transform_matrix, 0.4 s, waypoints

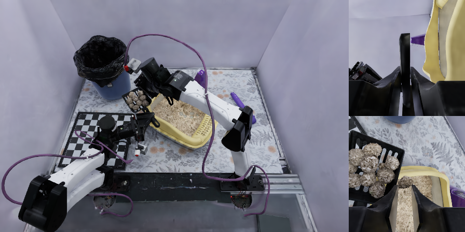R 336 117 281, 61 52 -60, 77 -57 28, 19. L 229 100 223, 31 -95 -3, 2 4 -100, 12. Camera -193 19 887, 54 -2 -84, -1 -100 2
right matrix: 0.194 0.772 0.605 0.336 0.632 -0.570 0.525 0.117 0.750 0.281 -0.598 0.281; gripper: 0.019
left matrix: -0.950 0.023 0.311 0.229 -0.310 0.040 -0.950 0.100 -0.034 -0.999 -0.031 0.223; gripper: 0.012

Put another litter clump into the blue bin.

right matrix: 0.120 0.828 0.547 0.334 0.550 -0.515 0.658 0.151 0.827 0.222 -0.517 0.282; gripper: 0.000
left matrix: -0.949 0.014 0.315 0.229 -0.315 0.041 -0.948 0.100 -0.026 -0.999 -0.034 0.223; gripper: 0.000
